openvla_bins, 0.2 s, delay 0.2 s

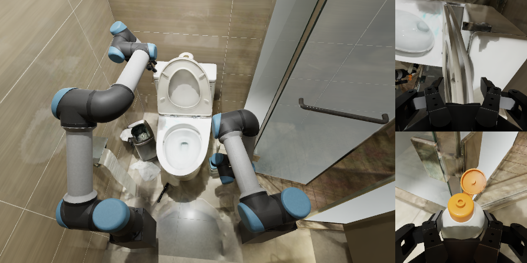R 299 220 1498, 63 18 75, 35 80 -48, 57. L -255 -387 1234, 47 40 79, -10 -87 49, 56. Camera 1641, 0 -55 -84

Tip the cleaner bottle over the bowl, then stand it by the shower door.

129 130 132 127 128 128 53 128 128 128 128 128 128 167
